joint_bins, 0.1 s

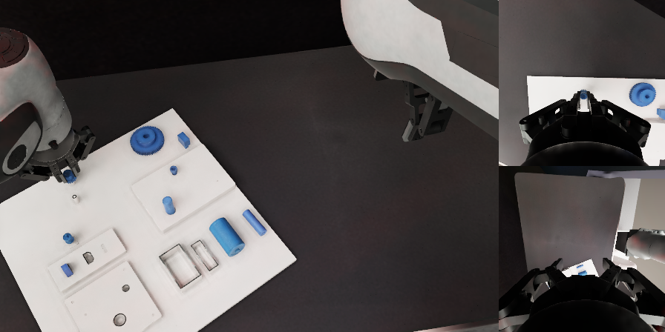R joints 0 -40 0 -152 -1 113 44, 339 -252 316, 2 -1 -100, -100 -3 -2, 85. L joints 24 18 -25 -140 34 160 -102, 501 212 53, 11 6 -99, 42 -91 -1, 14. Camera 1 -6 797, 51 -10 -85, -20 -98 0

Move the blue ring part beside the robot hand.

128 128 128 128 128 128 128 255 130 130 126 131 124 124 131 0
